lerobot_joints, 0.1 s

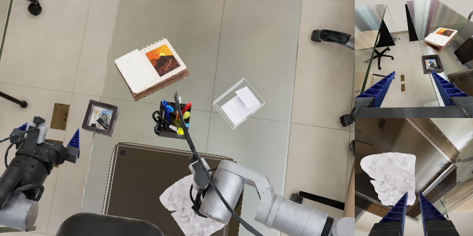R joints -42 -62 67 -124 -54 78 -54, 211 -206 31, -2 3 -100, 62 -79 -3, 31. L joints 25 11 -5 -134 14 46 96, 343 219 105, 81 -13 -58, -17 -99 -2, 103. Camera 163 -99 1359, 19 2 -98, 14 -99 1
{"right_j1.pos": -42.4, "right_j2.pos": -61.6, "right_j3.pos": 67.1, "right_j4.pos": -124.4, "right_j5.pos": -54.0, "right_j6.pos": 78.3, "right_j7.pos": -54.2, "right_grip.pos": 30, "left_j1.pos": 25.4, "left_j2.pos": 11.1, "left_j3.pos": -5.3, "left_j4.pos": -134.0, "left_j5.pos": 13.5, "left_j6.pos": 46.2, "left_j7.pos": 96.3, "left_grip.pos": 100}

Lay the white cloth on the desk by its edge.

{"right_j1.pos": -42.1, "right_j2.pos": -61.2, "right_j3.pos": 67.5, "right_j4.pos": -123.8, "right_j5.pos": -53.6, "right_j6.pos": 78.0, "right_j7.pos": -54.4, "right_grip.pos": 31, "left_j1.pos": 25.4, "left_j2.pos": 11.1, "left_j3.pos": -5.3, "left_j4.pos": -134.0, "left_j5.pos": 13.5, "left_j6.pos": 46.2, "left_j7.pos": 96.3, "left_grip.pos": 100}
